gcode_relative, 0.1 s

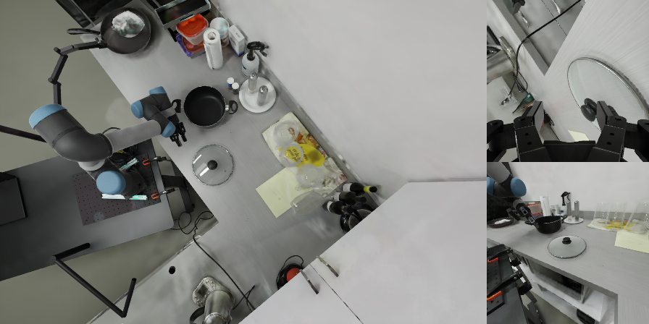R 384 -9 147, -23 -83 -51, 56 32 -76, 54. Camera 490 -398 1473, 7 7 -100, 79 -61 1

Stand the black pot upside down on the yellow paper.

G91 G1 X6.0 Y19.0 Z1.1 A1.9 B0.6 C4.4 S58.3
